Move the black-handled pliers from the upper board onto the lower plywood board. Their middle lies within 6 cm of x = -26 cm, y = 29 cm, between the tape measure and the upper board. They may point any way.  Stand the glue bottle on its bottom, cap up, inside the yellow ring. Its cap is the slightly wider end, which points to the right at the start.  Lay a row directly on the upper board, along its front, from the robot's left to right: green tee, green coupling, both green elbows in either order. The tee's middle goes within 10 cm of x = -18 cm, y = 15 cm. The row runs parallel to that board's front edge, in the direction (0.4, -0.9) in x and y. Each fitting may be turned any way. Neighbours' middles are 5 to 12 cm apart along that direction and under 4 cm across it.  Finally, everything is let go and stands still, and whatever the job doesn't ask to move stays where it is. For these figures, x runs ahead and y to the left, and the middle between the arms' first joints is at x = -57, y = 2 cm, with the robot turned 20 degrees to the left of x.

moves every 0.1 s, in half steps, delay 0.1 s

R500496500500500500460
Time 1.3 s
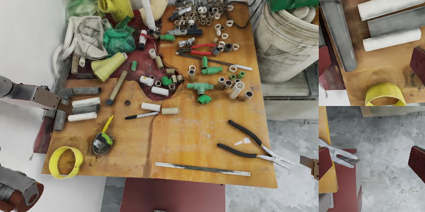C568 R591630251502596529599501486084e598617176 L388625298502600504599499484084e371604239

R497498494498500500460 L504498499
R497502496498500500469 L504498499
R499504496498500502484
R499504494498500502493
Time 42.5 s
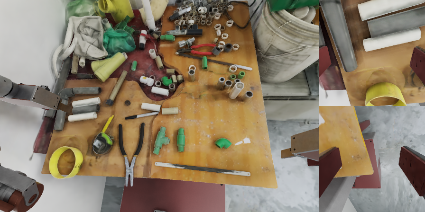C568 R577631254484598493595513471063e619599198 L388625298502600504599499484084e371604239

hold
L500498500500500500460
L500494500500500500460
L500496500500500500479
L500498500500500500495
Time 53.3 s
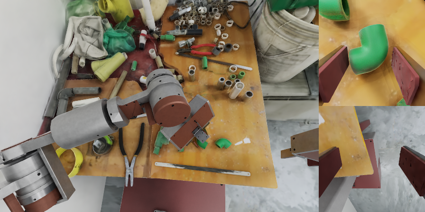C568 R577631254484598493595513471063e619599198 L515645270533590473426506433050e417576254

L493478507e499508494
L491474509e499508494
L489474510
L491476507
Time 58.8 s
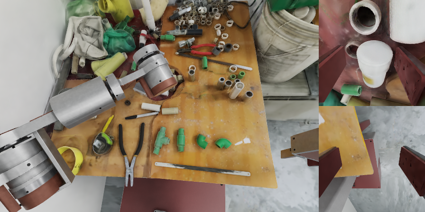C568 R577631254484598493595513471063e619599198 L468649334483594531454520413050e419568258

hold
L500500498500500500494
L500500500500500500494
L498500500500500500488
L500500500500500500488
L500502500498500500488
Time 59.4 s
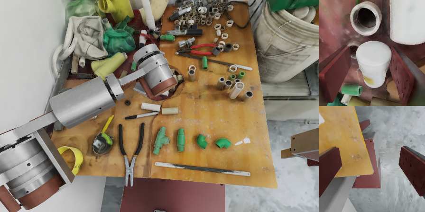C568 R577631254484598493595513471063e619599198 L469648334484594531454520413035e419568258

L500498500500500500488
L500498500500500500488
L498502500500500500494
L500500500500500500494
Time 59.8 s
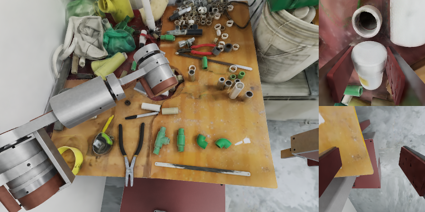C568 R577631254484598493595513471063e619599198 L469648334484594530454520413031e419568258

L497490496500500500494
L497476494500500500504
L499474492
L495474495
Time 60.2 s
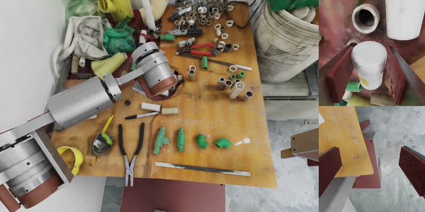C568 R577631254484598493595513471063e619599198 L469645333484594530454520414031e418569259

L497484496
L498496498
hold
hold
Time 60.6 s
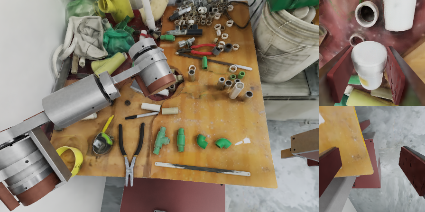C568 R577631254484598493595513471063e619599198 L468642332484594530454520414031e416569259

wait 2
Le500502498
L500500498504496499500e499508496
L498500498508492501500e499514492
L495500497510488501500e502520488
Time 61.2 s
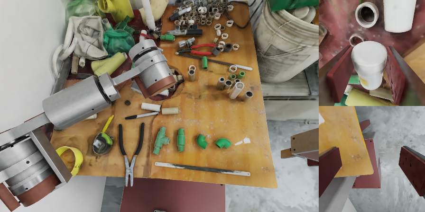C568 R577631254484598493595513471063e619599198 L468642332483593532457522413031e416571258

L493496495514482500500e500530482
L493494493518478500500e499534478
L491492491522476497500e496540474
L488488489526472496500e496546470
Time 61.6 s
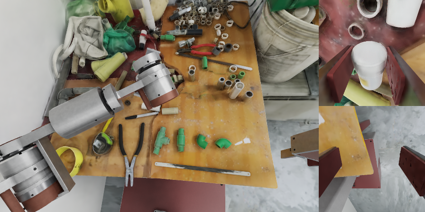C568 R577631254484598493595513471063e619599198 L466641331478588541471534411031e416578254

L486482488529468494500e497548466
L482476484533464489500e493552461
L479468481536460485500e494554456
L472462476538458481500e493554452
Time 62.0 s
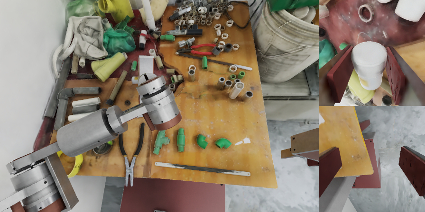C568 R577631254484598493595513471063e619599198 L462635328471578555499557418031e415588246

L463460469539454478500e493556447
L455454464541450476500e494552444
L448454457543448472500e492552441
L441450450546448467500e490550439
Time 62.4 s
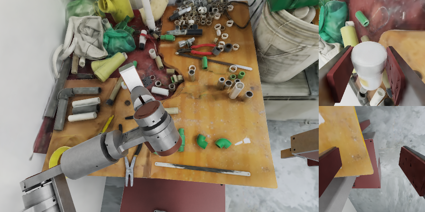C568 R577631254484598493595513471063e619599198 L454625321462565566538576447031e414599235

L430446443548446467500e489548437
L419448436546442467500e493542434
L413454427546442465500e493540434
L409456422546442465500e491538433
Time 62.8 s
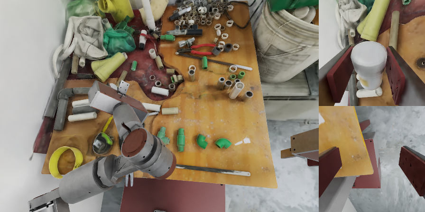C568 R577631254484598493595513471063e619599198 L438613308449552568570571498031e412608222

L405462414544444466500e491534433
L407464412544444470500e491530437
L409472408542446470500e492524439
L413478407541448474500e492522441
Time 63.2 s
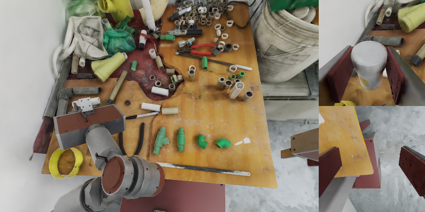C568 R577631254484598493595513471063e619599198 L419605289434545560575544549031e411614209

L421480412537450477500e495518446
L430484415534456481500e495514452
L437488422530462484500e492512457
L446490433524466487500e495510464
